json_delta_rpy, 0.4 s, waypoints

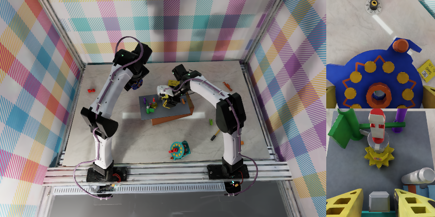R 348 8 132, -9 66 -75, 99 15 1, 32. L 394 155 278, 44 19 -88, 68 -71 18, 83. Camera -162 21 959, 49 -1 -87, -2 -100 -1

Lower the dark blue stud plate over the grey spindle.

{"right": {"position": {"x": 0.2, "y": -0.1, "z": -1.6}, "rotation": {"roll": -0.1, "pitch": 0.2, "yaw": -0.1}, "grip": 0.28}, "left": {"position": {"x": -0.1, "y": 0.0, "z": -0.2}, "grip": 0.42}}
